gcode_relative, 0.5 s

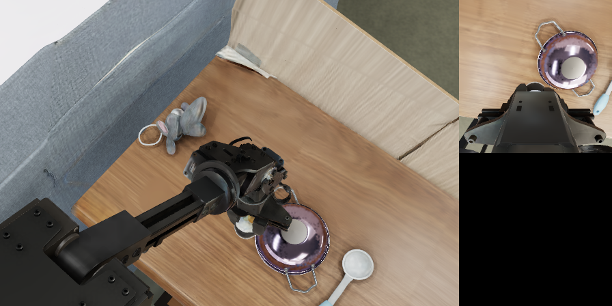R 317 -7 71, -1 -2 -100, 23 -97 1, 22. Camera 110 -144 803, 32 26 -91, 63 -77 0

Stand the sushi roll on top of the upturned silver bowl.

G91 G1 X22.6 Y-34.7 Z11.0 A-0.3 B-1.2 C-5.4 S17.2
